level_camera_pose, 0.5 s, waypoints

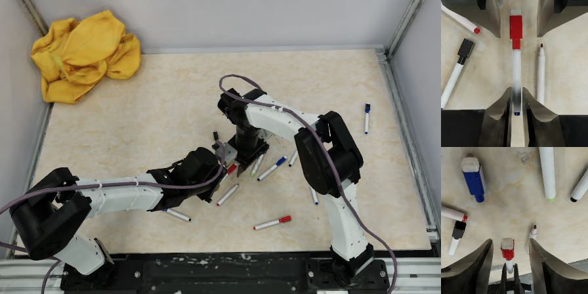R 13 930 449, -5 100 -7, 72 -1 -69, 38. L -42 921 395, 48 72 51, 73 -1 -68, 8. Camera 975, -3 87 48, 100 3 0
R503733362495600493572499431038 L489730349548572551573499432008

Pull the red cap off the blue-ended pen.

R503733362495600493572499431000 L490730349548571551573499432000
